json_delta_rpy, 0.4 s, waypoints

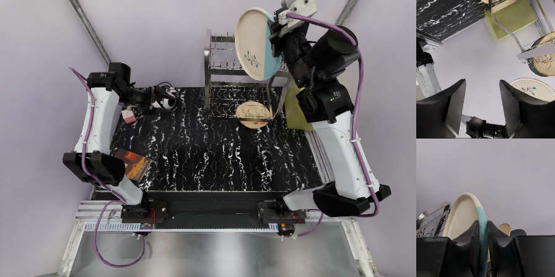R 369 -153 616, 88 37 31, 20 -86 46, 12. L 331 164 343, 26 -69 -67, 90 -9 43, 47. Camera -119 10 853, 51 1 -86, 0 -100 -1

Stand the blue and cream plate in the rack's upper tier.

{"right": {"position": {"x": 66.6, "y": -23.5, "z": 28.7}, "rotation": {"roll": 5.0, "pitch": -2.9, "yaw": -11.7}, "grip": 0.00}, "left": {"rotation": {"roll": 0.0, "pitch": 0.1, "yaw": 0.0}}}
